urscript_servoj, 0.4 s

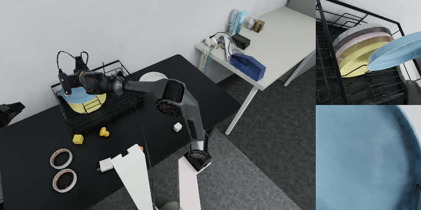R joints 41 109 -99 -60 41 -11, 500 -49 305, 90 3 -44, 44 -16 89, 1. L joints 11 91 -76 -71 59 39, 425 190 324, 58 -72 -39, -33 -64 69, 23. Camera -146 18 802, 50 -36 -79, -59 -81 0
servoj([0.7070, 1.8989, -1.7229, -1.0430, 0.7085, -0.1866]) # right
rq_move(252) # right
servoj([0.1899, 1.5908, -1.3256, -1.2390, 1.0291, 0.6828]) # left
rq_move(195) # left

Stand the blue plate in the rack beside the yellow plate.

servoj([0.7131, 1.9125, -1.5458, -1.2517, 0.6419, 0.0861]) # right
rq_move(255) # right
rq_move(192) # left
